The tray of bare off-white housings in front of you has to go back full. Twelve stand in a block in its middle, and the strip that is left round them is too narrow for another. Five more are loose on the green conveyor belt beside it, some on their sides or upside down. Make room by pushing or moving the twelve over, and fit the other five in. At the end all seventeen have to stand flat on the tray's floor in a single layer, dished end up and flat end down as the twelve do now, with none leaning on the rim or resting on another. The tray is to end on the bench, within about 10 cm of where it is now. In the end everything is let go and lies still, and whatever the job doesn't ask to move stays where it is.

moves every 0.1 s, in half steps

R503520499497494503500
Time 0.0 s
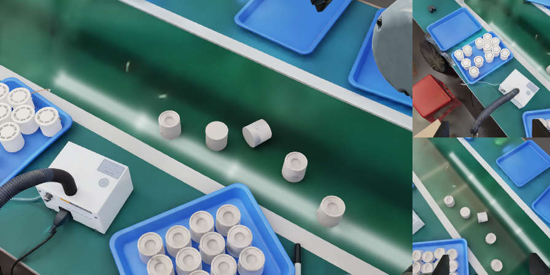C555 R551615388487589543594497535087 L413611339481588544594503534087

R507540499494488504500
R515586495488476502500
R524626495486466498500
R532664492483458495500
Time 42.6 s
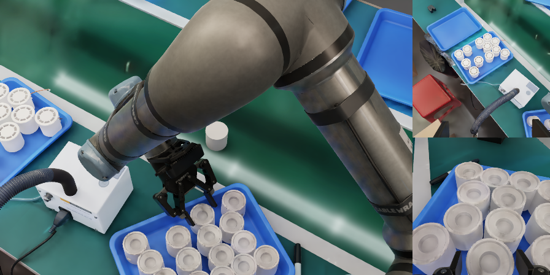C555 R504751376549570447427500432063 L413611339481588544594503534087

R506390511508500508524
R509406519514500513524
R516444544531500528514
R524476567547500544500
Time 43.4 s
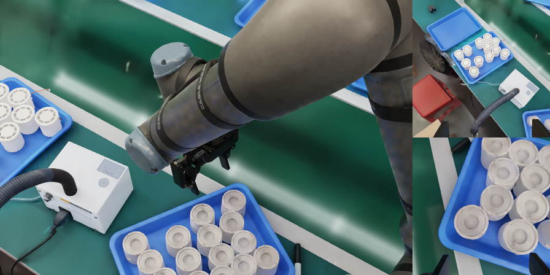C555 R509741391520596478427499432087 L413611339481588544594503534087

R547520646598502591500
R541512619581500575500
R542510622583500576500
R538506596568500561500
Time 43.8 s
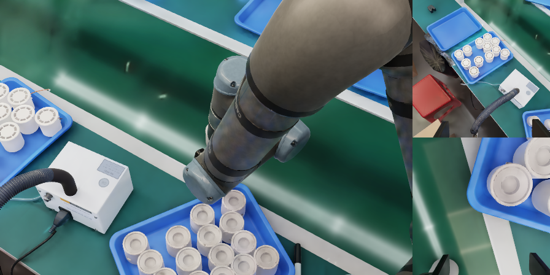C555 R513744406489599510427499432087 L413611339481588544594503534087

R542506602574500566500
R545508610580500573500
R541508600573500568500
R538508590566500560500
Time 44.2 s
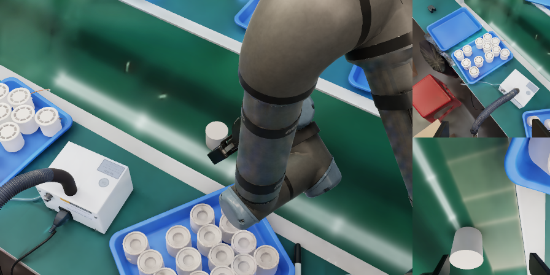C555 R516745417467588534427499432087 L413611339481588544594503534087

R532506563549500544500
R523502538533500529500
R515502517518500514500
R508502508510500508500
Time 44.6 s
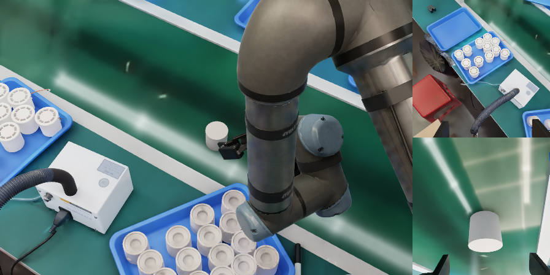C555 R520745425452572551427500432087 L413611339481588544594503534087

R504502502
hold
hold
hold
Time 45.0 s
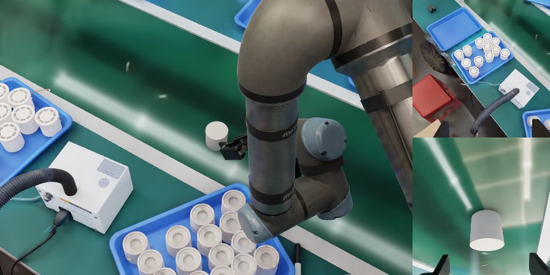C555 R520745425451570552427500432087 L413611339481588544594503534087

hold
hold
hold
R492512508
R484522517
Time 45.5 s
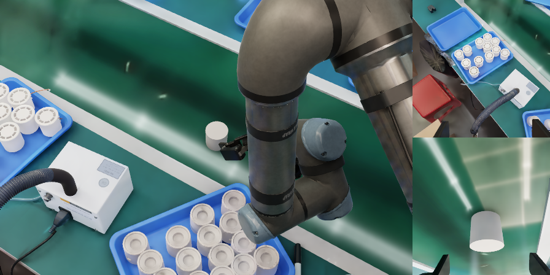C555 R520746425451570552427499432087 L413611339481588544594503534087

R468546534498500499486
R453566550498500499486
R450572553500500500486
R450570551
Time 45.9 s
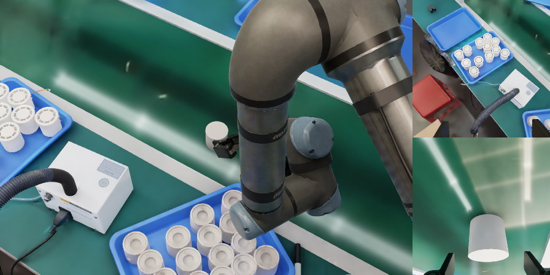C555 R517751429451571551427499432078 L413611339481588544594503534087

R458560543500500500495
R466550535
R477534525
R485522515
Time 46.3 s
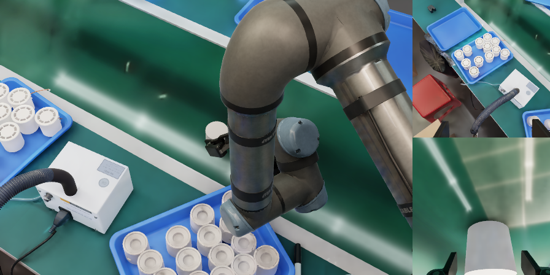C555 R512758434451571551427499432073 L413611339481588544594503534087

R492510508500500500462
R497504501500500500462
R498500499501500498462
hold
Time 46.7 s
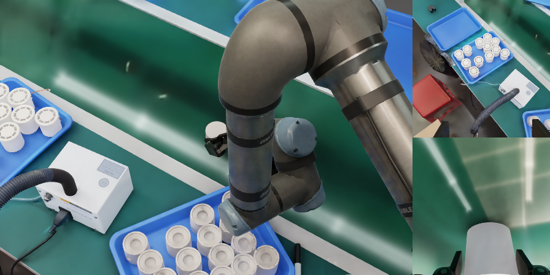C555 R511760435451571551427499432057 L413611339481588544594503534087

R499500497500500500472
R501500498500500500484
R501500498500500500484
R501500498500500500484
R500478500
R498458499
R498436499490500492490
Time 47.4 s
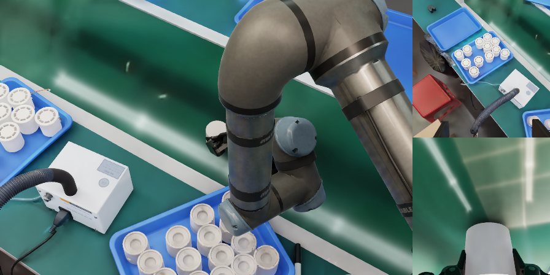C555 R511758435452571551427500432050 L413611339481588544594503534087

R497420501481500483490
R500436500458500461490
R500458500443500445490
R503474499445500446490
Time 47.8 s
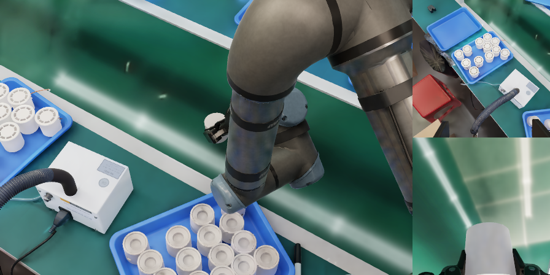C555 R511751435462583540427499432050 L413611339481588544594503534087

R503486497435500438490
R504486495445500446490
R503490497436500441490
R503488497447500450490
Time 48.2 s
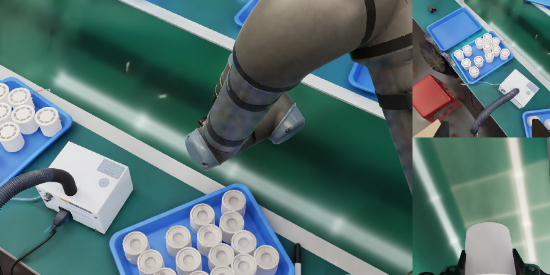C555 R511751435484597517427499432050 L413611339481588544594503534087

R503490497436500441490
R503488499447498450490
R503488499433498437490
R503492497425498430490
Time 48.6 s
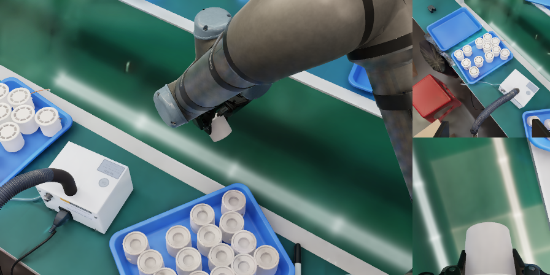C555 R511751435507599492427500432050 L413611339481588544594503534087

R503492497433500437490
R504488495424500429490
R504496495427500432490
R503506497430500434490
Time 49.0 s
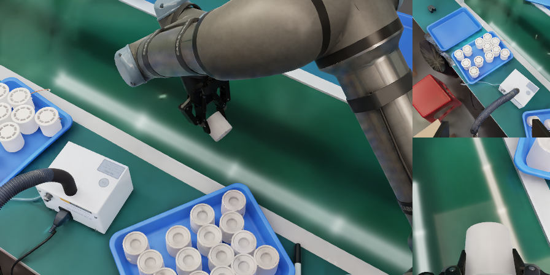C555 R511751435533587463427500432050 L413611339481588544594503534087

R501526498447500450490
R501546498465500466490
R501556498480500481490
R500562500489500491490
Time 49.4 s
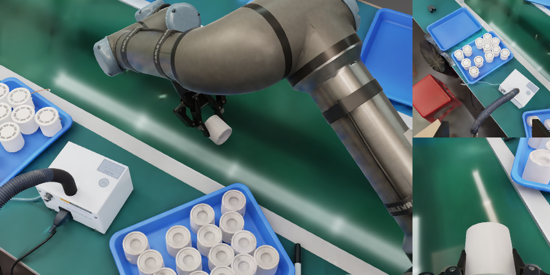C555 R511754434547573449426500432050 L413611339481588544594503534087

R500548500495500496490
R500534500
R499520502500500500527
R499510502500500500527
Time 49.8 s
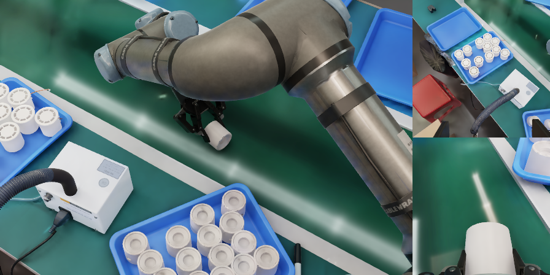C555 R512760434548571448426500432050 L413611339481588544594503534087

R499504502500500500527
R499502502500500500527
R499500502500500500522
R499500502500500500508
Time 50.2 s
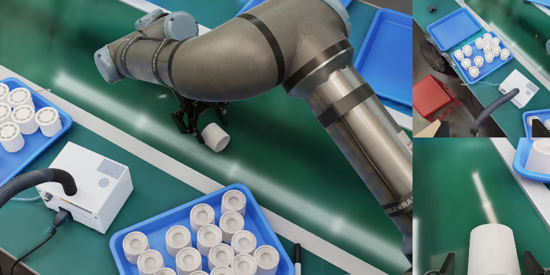C555 R511761434548571448426500432077 L413611339481588544594503534087

hold
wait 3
R501494498511500509500
R501490498520500519500
R502480494544500540500
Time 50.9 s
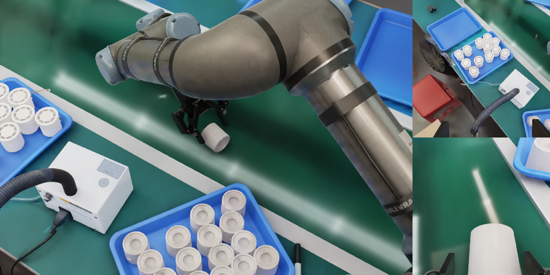C555 R511761434546574451427500432077 L413611339481588544594503534087

R502472494566500560500
R503470493584500579500
R504472491592500586500
R504472491577500574500
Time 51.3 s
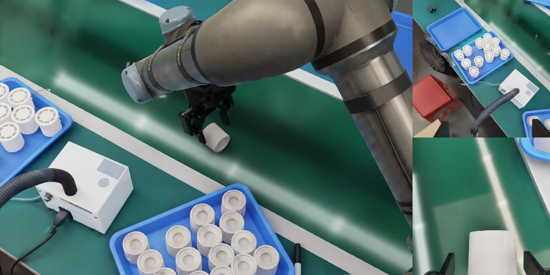C555 R511759434523594474426500432077 L413611339481588544594503534087

R507478490583500576500
R507478490567500563500
R507484490572500565500
R507484490558500553500
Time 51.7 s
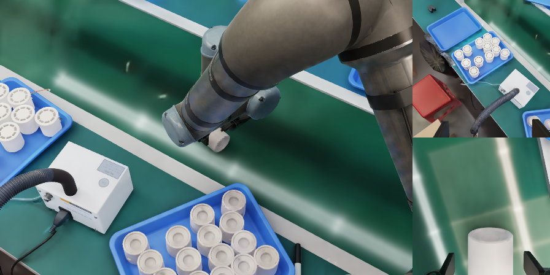C555 R512758433496600504426500432077 L413611339481588544594503534087

R507494490564500559500
R507492490553500549500
R507504488559500555500
R507502488552500548500
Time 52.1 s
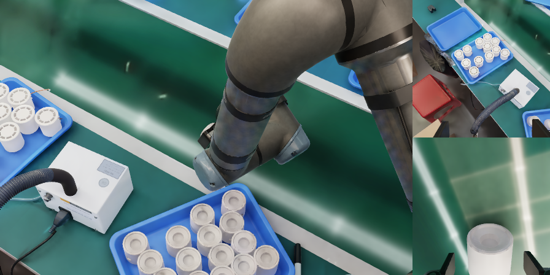C555 R512758433474593528426500432077 L413611339481588544594503534087

R507506488553500549500
R510508487554500551500
R502516494546500541500
R497524501534500532500
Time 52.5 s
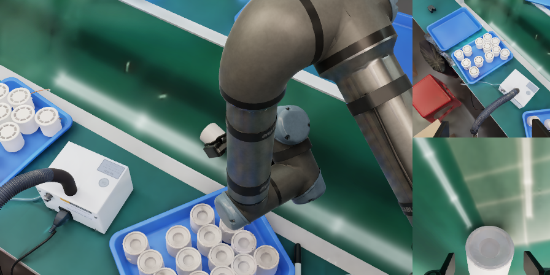C555 R512759432457578546427500432077 L413611339481588544594503534087

R497520503522500520500
R496514505512500512500
R497506501506500507460
R501500498503500503460
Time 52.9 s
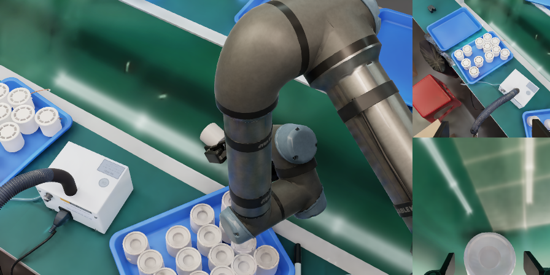C555 R512761432452571551427500432077 L413611339481588544594503534087

R501498498501500503460
hold
R503498499500500500468
R503500499500500500482
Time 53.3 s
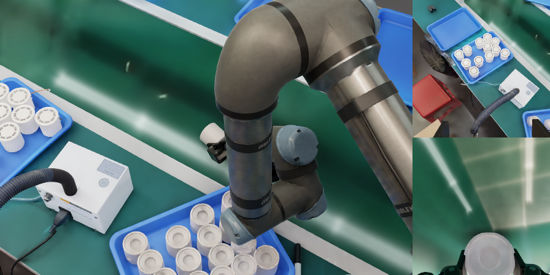C555 R512761432452571552427500432051 L413611339481588544594503534087

R503500499500500500483
R501500498500500500483
R501478498500500500483
R501456498
R499416497499500497490
R495380496497500497490
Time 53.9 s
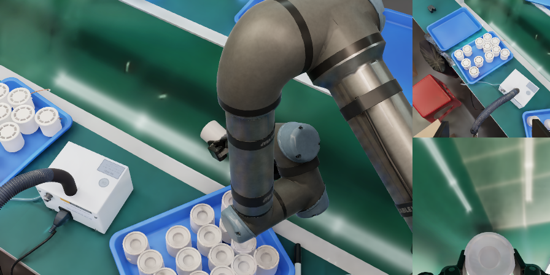C555 R512757432452571552427500432051 L413611339481588544594503534087

R489388485489504489490
R484404471483506484490
R468432441462514467490
R457454412446518453490
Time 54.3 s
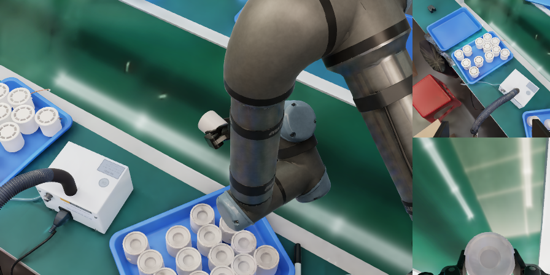C555 R510745429458578547425499434051 L413611339481588544594503534087

R443468387426524443490
R453476400438520450490
R449476383428524444490
R442476374418526442490
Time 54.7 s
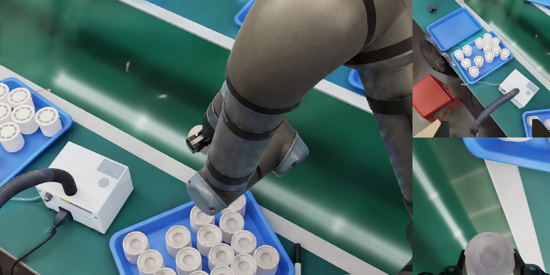C555 R504743416480595525419498442051 L413611339481588544594503534087

R432476357405528436490
R425474343395532434490
R419472331385534432490
R415470325378534434490
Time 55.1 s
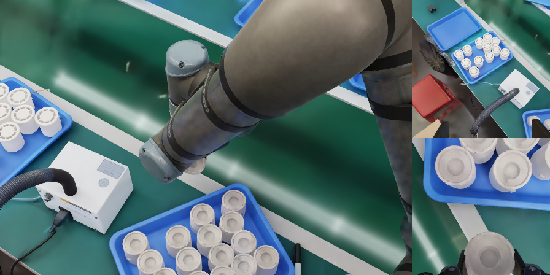C555 R498743403501600494414498450051 L413611339481588544594503534087

R412470322373536436490
R422472341384532445490
R431474365400528454490
R451476406431522469490
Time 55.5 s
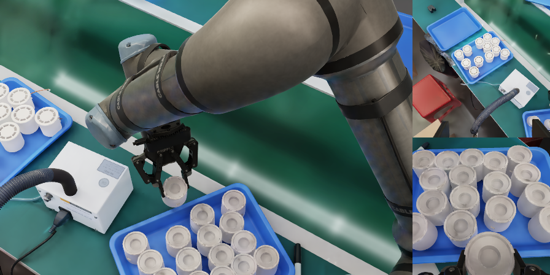C555 R488740383521581445407499463051 L413611339481588544594503534087

R468484443457514480490
R480490470479508489490
R489494485490504493490
R494496493
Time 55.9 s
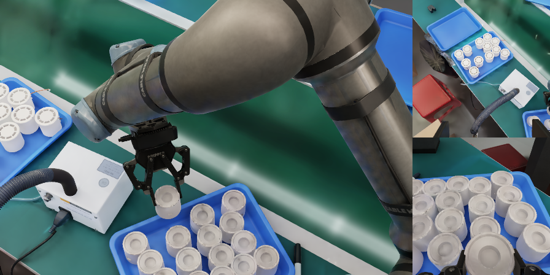C555 R485739378523571433405500468051 L413611339481588544594503534087

R495498496
hold
hold
hold
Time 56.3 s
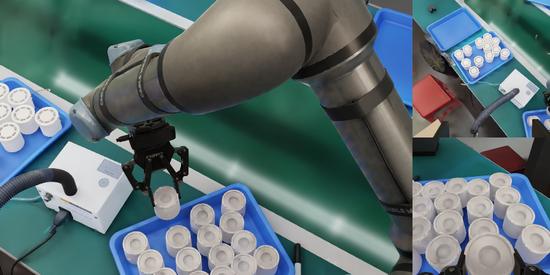C555 R485739377523570433405500468051 L413611339481588544594503534087

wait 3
R499518497496500500490
R498536490490500498490
R497552481486500496490
R496562472484500496490
R503550462486500496490
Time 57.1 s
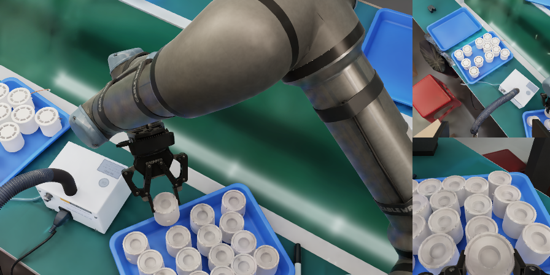C555 R484744375524567430405500468051 L413611339481588544594503534087

R508536451491500496490
R511524448
R514518447
R511530459
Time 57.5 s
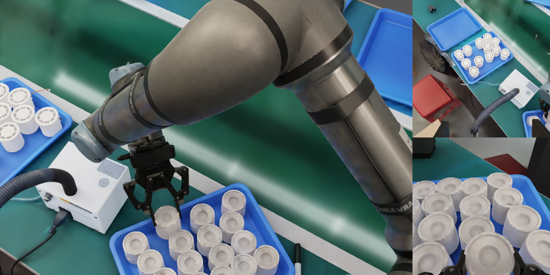C555 R485748370525565428405500468051 L413611339481588544594503534087

R506540474
R504544486
R503548493
R502536494
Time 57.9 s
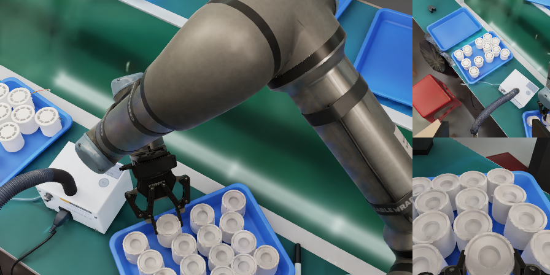C555 R486753368525565428405500468051 L413611339481588544594503534087

R502524496
R501514498500500500514
R500506500500500500512
R500502500500500500512
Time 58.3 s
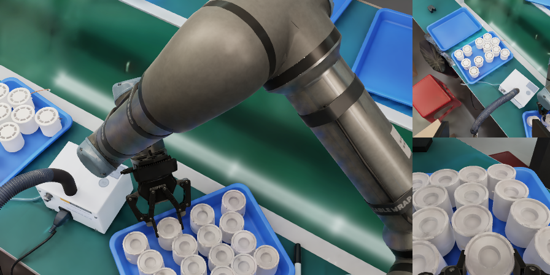C555 R486755367525565428405500468052 L413611339481588544594503534087

R500500500500500500512
R500500500500500500509
hold
hold
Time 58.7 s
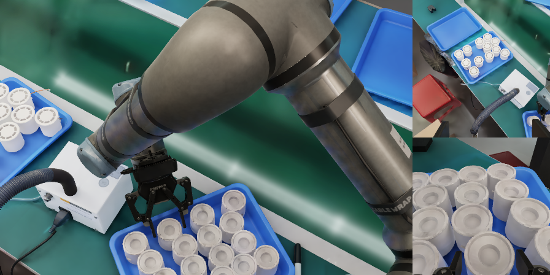C555 R486755367525565428405500468063 L413611339481588544594503534087

hold
R500478500
R500458500
R495412507
R491374516
R477358549500500500525
